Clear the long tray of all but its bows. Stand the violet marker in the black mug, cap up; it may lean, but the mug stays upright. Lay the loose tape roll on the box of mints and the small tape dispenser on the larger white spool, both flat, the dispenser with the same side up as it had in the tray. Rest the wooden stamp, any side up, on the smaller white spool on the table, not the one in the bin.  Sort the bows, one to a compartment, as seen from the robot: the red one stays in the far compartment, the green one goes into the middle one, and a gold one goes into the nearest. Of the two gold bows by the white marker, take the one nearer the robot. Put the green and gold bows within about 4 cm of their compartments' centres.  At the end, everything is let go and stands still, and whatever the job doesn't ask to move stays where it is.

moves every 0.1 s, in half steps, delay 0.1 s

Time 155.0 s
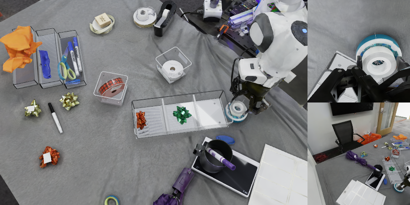C563 R575706355482598490563504423067e612546401

hold
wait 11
R505474505
R509452509
R508424513
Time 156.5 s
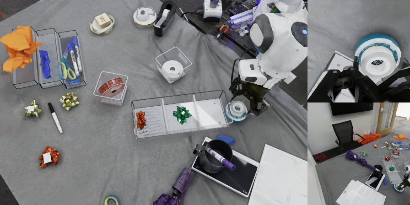C563 R575705354482598490563504423068e612545402

R507402521
R489390523506488501500
R471388525510472503500
R449400524512462503500
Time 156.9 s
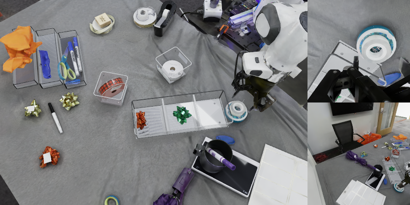C563 R574695354481598490565505424068e611539413

R428414525512458503500
R437438524510466503500
R429454521512466503500
R421464516514466504500
